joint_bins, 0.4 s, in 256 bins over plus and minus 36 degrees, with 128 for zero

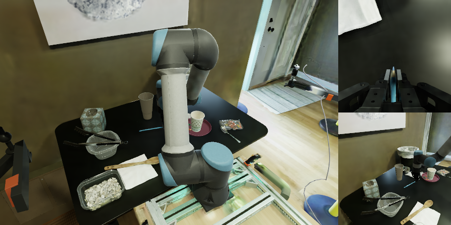R joints -200 -61 119 -149 -91 84, 527 -53 54, 0 -2 -100, -97 23 0, 6. Camera -355 387 852, 72 -39 -58, -47 -88 1

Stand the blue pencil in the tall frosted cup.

168 118 100 157 83 135 1
